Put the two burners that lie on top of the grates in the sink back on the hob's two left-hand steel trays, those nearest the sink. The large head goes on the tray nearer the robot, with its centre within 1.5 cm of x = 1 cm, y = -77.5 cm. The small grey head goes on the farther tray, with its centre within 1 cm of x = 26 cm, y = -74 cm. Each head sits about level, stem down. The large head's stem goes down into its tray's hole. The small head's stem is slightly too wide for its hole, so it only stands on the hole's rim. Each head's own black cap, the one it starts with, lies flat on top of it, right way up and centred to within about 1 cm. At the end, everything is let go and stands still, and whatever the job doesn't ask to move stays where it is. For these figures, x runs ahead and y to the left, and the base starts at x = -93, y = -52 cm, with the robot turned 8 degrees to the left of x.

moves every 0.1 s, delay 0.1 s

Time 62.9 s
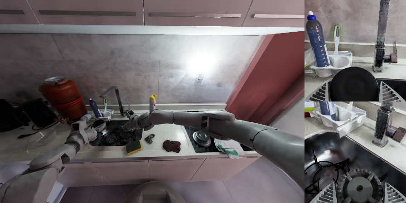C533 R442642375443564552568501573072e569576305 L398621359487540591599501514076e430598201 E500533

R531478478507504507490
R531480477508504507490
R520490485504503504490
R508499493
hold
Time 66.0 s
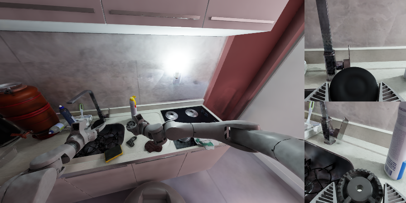C533 R461631368443552563574500567072e592579296 L405619361489540591599501512076e433596202 E500533

B503479482
B502478481
B502478481
B502478481
B501478482
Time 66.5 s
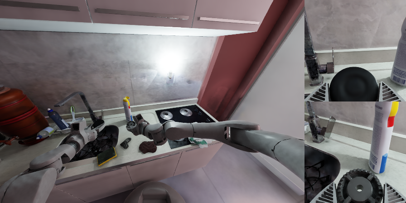C533 R456634368442552563574500568072e588582296 L400622360489540591599501512076e429599201 E500533

B501478482
B500478482
B500478482
B500478482
B500483487
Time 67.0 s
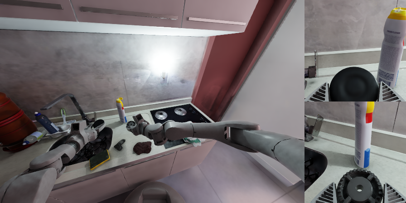C532 R461631368443552563574500567072e592579295 L405619361489540591599501511076e433597202 E500533

B500488492
B499492496
hold
hold
hold
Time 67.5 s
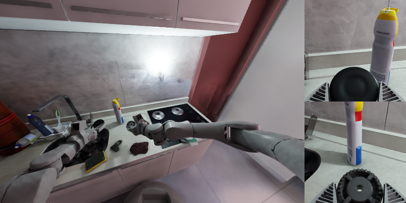C532 R454635370442552563574500567072e585583298 L398623363489540591599501512076e427601204 E500533

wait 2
R501498504e500501499
R502494516502501500490e497503499
R506490531503503500490e494505498
R512489545504504499490e490508497
R521490554504506498490e487511496
